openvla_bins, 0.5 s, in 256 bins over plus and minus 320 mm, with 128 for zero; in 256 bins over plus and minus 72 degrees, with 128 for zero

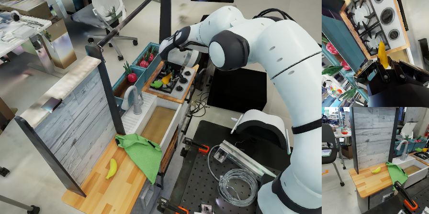R 43 -164 1206, -31 50 80, 60 76 -24, 30. Camera 914, 0 -67 -74

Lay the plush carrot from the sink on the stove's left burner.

128 137 144 130 127 127 1
